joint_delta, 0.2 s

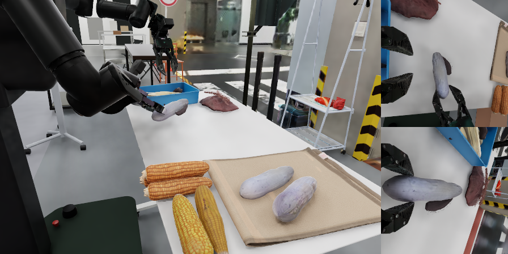R joints -33 -16 82 -107 -62 28 -70, 360 127 56, 73 27 -63, 44 -89 14, 53. L joints -59 78 -65 -106 33 26 -61, 430 288 185, 9 -54 -84, -98 -19 2, 38. Camera 189 -874 426, 26 88 -40, 96 -28 0

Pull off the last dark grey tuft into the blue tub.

R446448556451558556517459 L500500500500500500500498
